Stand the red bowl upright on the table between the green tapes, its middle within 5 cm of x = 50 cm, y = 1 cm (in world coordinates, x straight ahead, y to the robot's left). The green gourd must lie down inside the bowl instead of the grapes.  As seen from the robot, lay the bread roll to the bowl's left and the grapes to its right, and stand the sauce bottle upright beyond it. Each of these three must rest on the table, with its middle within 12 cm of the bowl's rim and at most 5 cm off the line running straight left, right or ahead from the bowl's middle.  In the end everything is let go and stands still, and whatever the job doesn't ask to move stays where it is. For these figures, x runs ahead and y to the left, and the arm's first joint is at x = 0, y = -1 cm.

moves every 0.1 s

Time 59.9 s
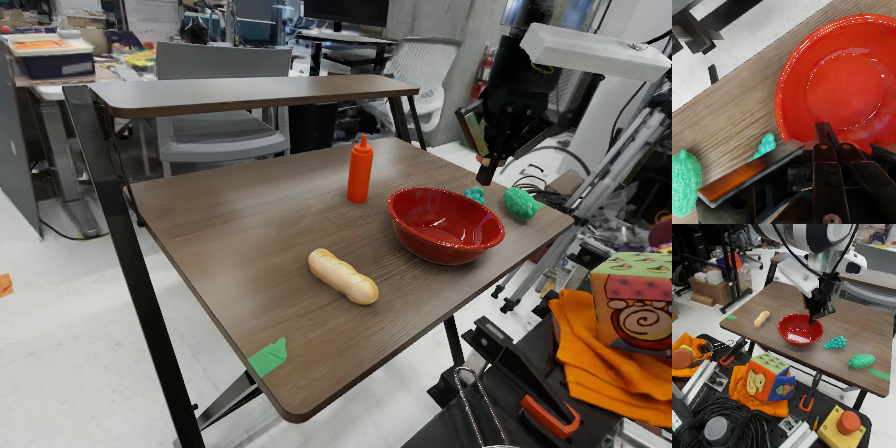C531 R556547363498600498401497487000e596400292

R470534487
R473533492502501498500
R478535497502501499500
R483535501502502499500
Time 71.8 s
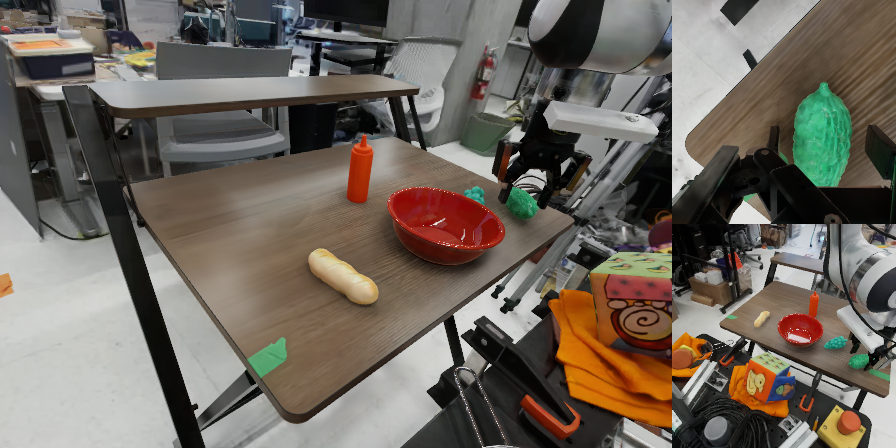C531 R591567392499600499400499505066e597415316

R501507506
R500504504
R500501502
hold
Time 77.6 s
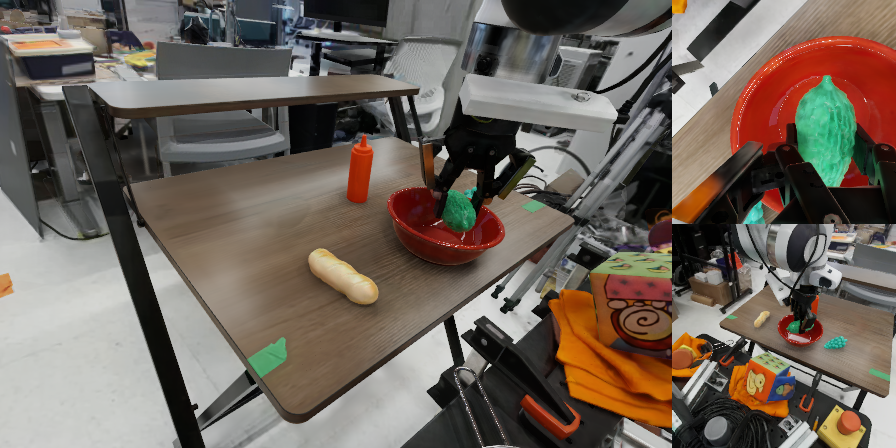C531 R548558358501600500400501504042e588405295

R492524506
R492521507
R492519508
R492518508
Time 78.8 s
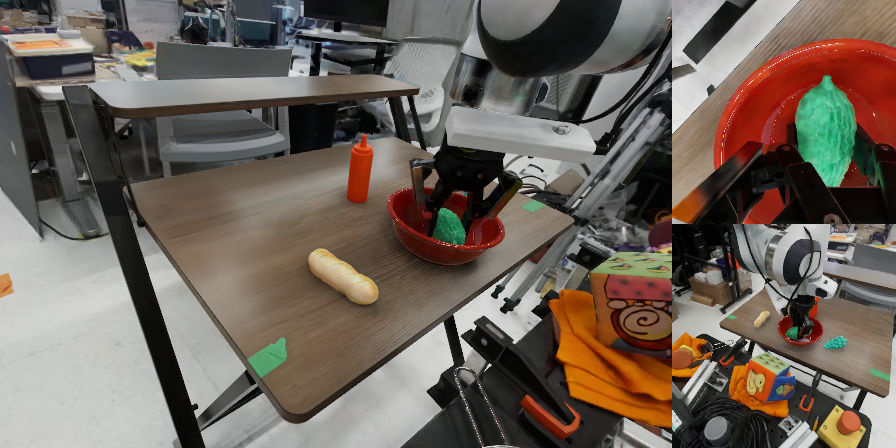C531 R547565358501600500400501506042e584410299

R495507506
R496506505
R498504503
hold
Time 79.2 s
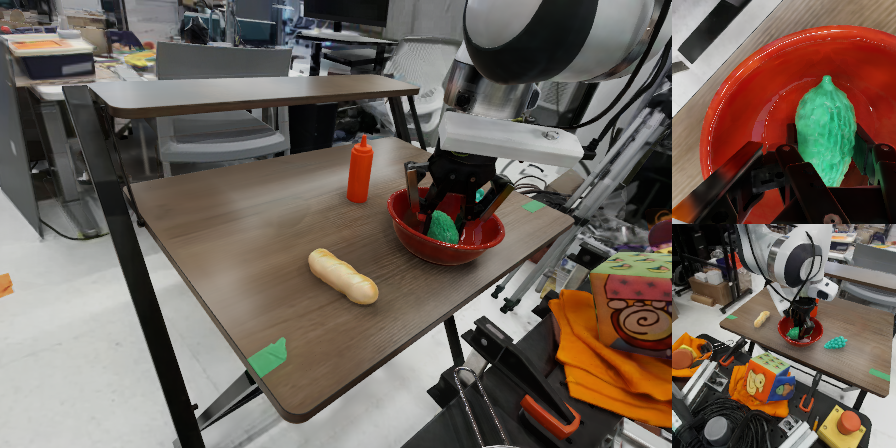C531 R546567360500600500400500505042e583411300

hold
R500499499
R501498498
R501498498
R501498498
R501498498
R501498498
R501499498
R501499498
R501499498
R501499498
R501499498
R501499498
R501499498
R501499498
R501499499
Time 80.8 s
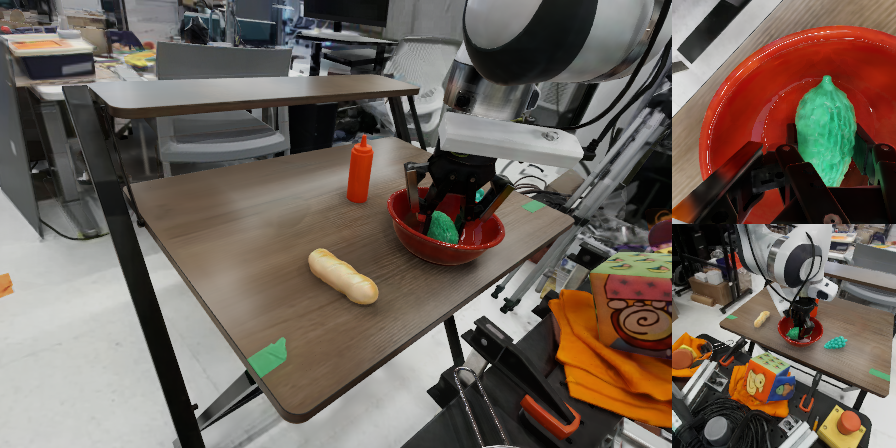C531 R546567359500600500400500505042e583411300

hold
hold
hold
R499499501
R499499501501500500524
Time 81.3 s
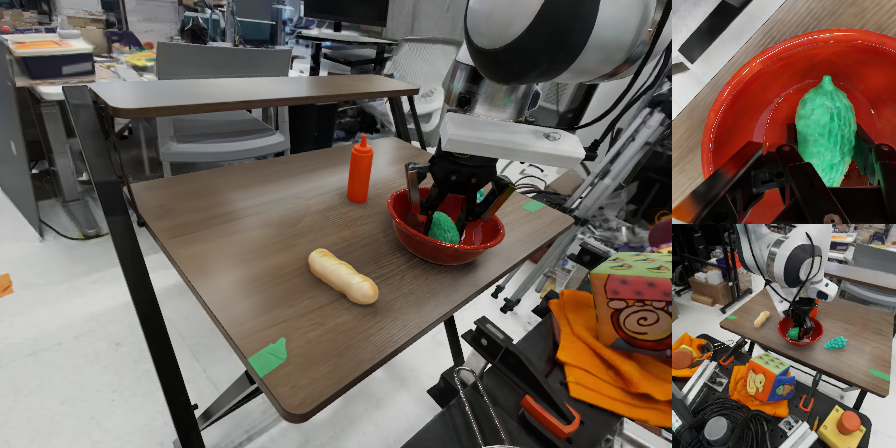C531 R546567359500600500400500505042e583411300

R499499501501500500524
R499499501500500500524
R499499500500500500517
R500499500500500500508
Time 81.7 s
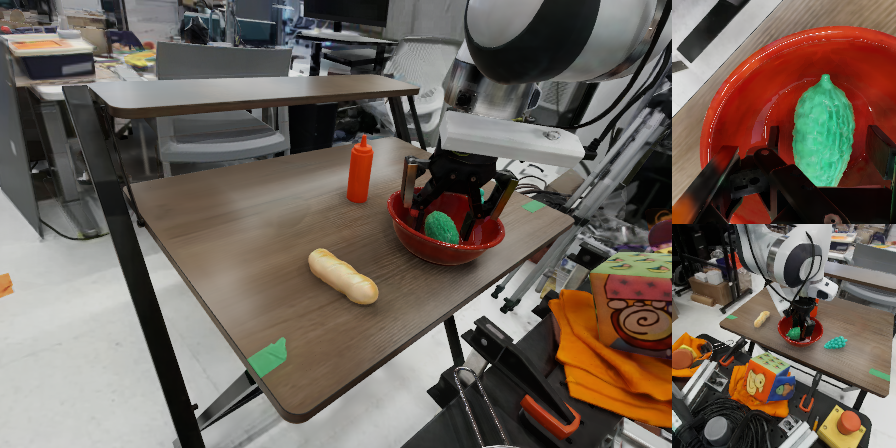C531 R546567360499600500400499505066e583411300

hold
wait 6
R500478500
R500455500
R501435499
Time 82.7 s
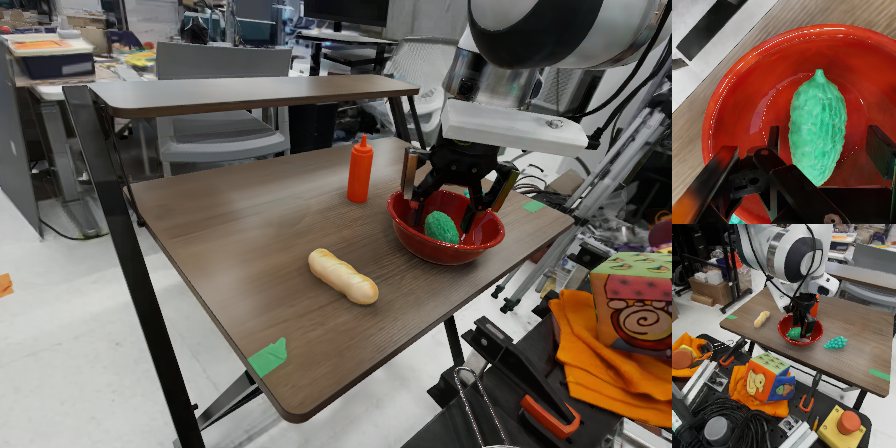C531 R545562360499600501400499505066e586408298

R502421498
R505439496
R507462495
R508485495
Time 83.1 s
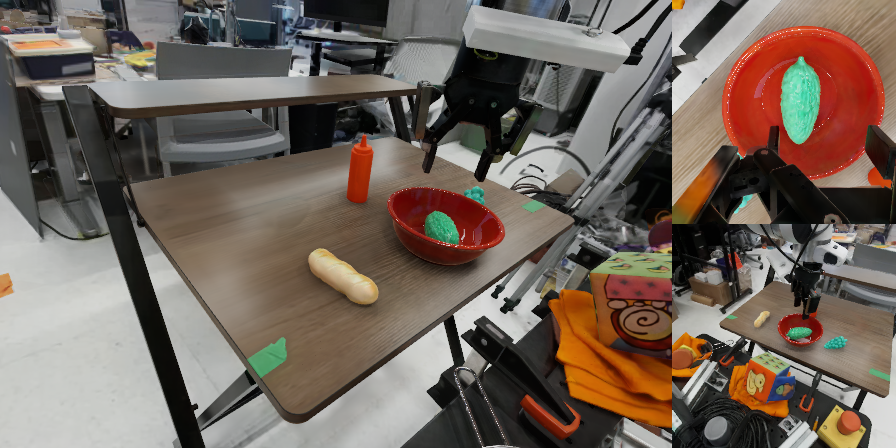C531 R544545360497600500400497505066e594400290

R508500497
R506504499500501497500
R503503502
R501502503
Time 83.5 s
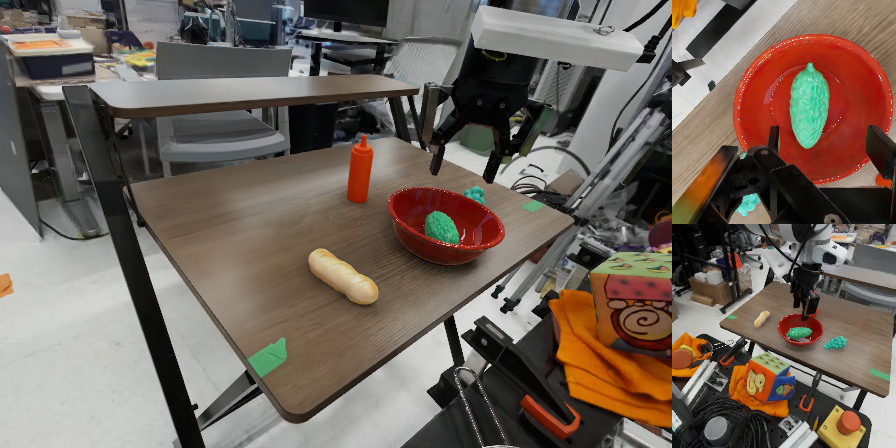C531 R546544358499600500400499505066e596399289

R499501504
R499501504
R498501503
R498501503
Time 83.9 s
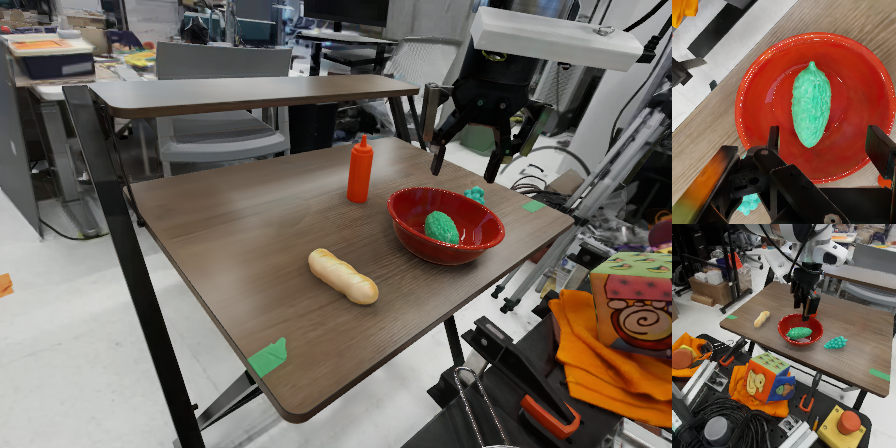C531 R547544359499600500400499506066e596399289

R498501503
R498501502
hold
hold
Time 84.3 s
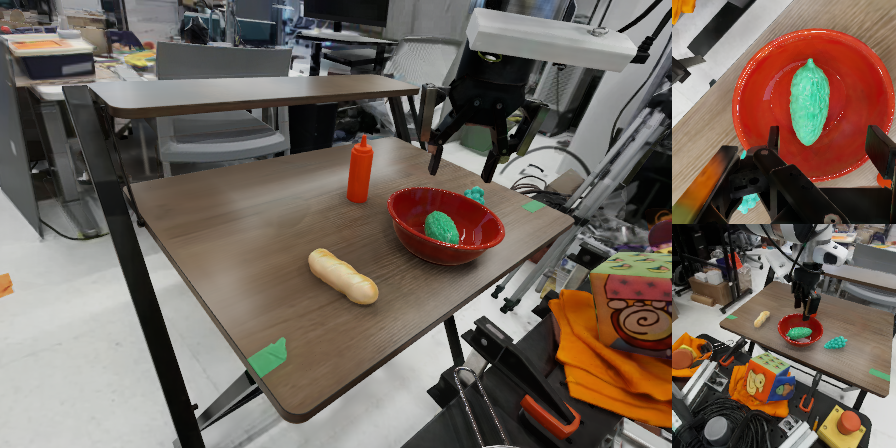C531 R546545360500600500400500506066e595399289

hold
hold
hold
hold
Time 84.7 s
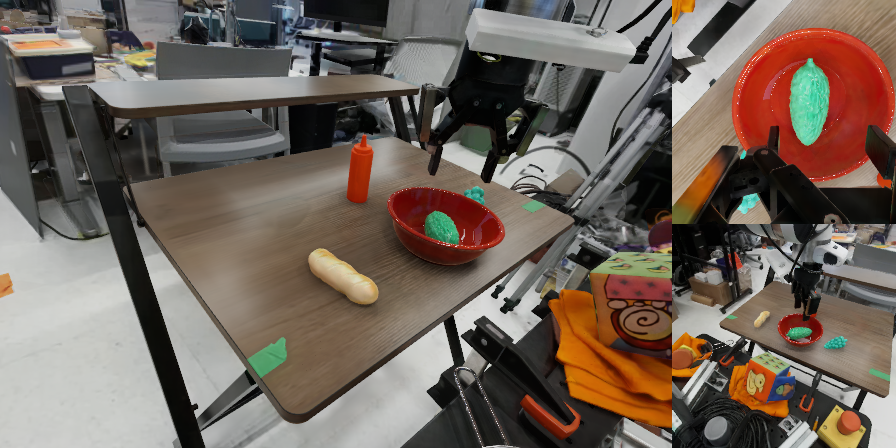C531 R546545360500600500400500505066e595399289

hold
hold
hold
hold
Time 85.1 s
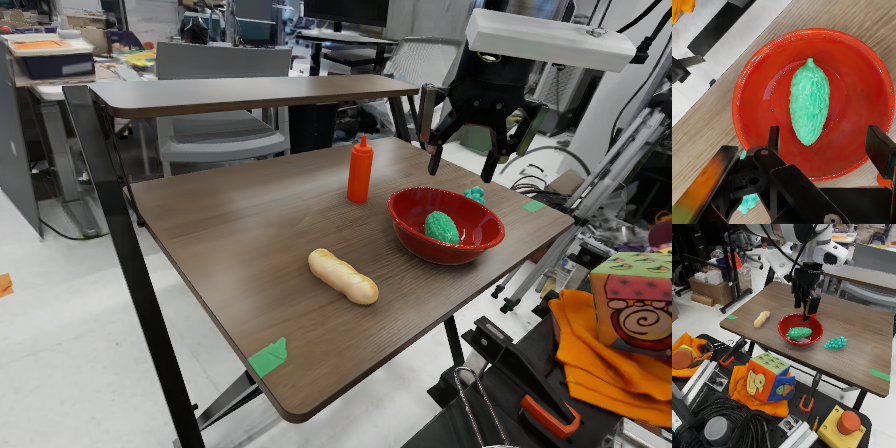C531 R546545360500600500400500505066e595399289

hold
hold
hold
hold
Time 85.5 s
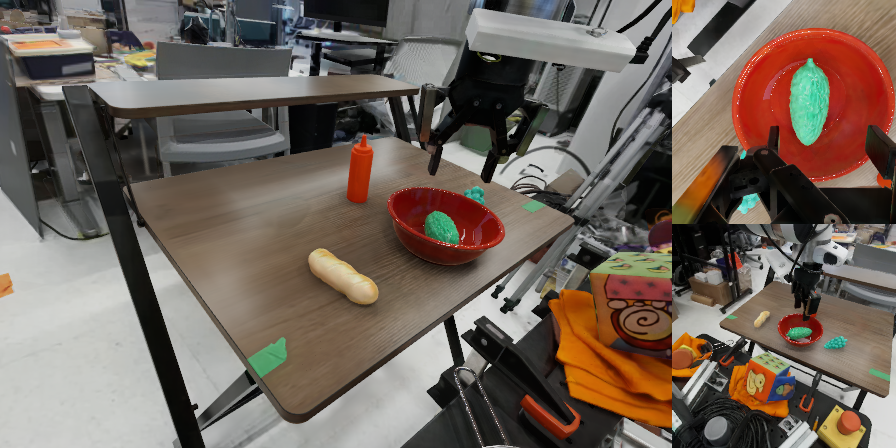C531 R546545360500600500400500505066e595399289

done
